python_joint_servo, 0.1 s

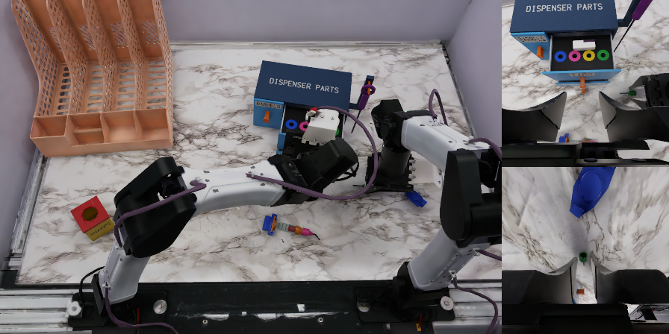R joints 5 96 58 -54 10 107, 279 -274 28, -2 -16 -99, -98 21 -1, 31. L joints -66 116 86 -14 -43 -34, 307 -113 113, 85 -19 -49, -22 -98 -1, 68. Camera -178 32 917, 50 -1 -87, -2 -100 1
right.servo_j([0.082, 1.676, 1.017, -0.940, 0.172, 1.873])
right.gripper.move(0.031)
left.servo_j([-1.156, 2.026, 1.499, -0.238, -0.759, -0.590])
left.gripper.move(0.068)

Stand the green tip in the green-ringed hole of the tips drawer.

right.servo_j([0.075, 1.701, 1.017, -0.928, 0.173, 1.872])
right.gripper.move(0.030)
left.servo_j([-1.119, 2.061, 1.723, -0.420, -0.752, -0.589])
left.gripper.move(0.069)
